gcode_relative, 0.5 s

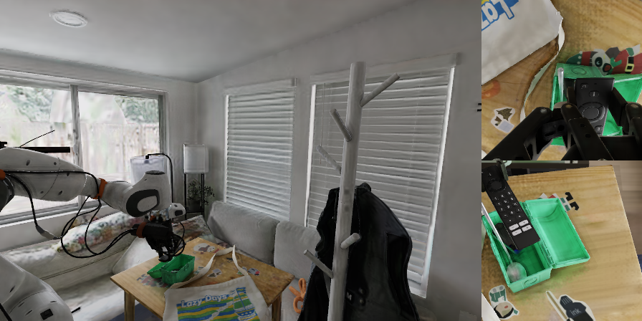R 397 99 129, 14 8 -99, -51 86 0, 37. Camera -41 -732 622, 70 70 -12, 71 -71 3

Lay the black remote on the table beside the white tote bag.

G91 G1 X34.1 Y17.9 Z2.8 A0.0 B0.0 C0.0 S0.2
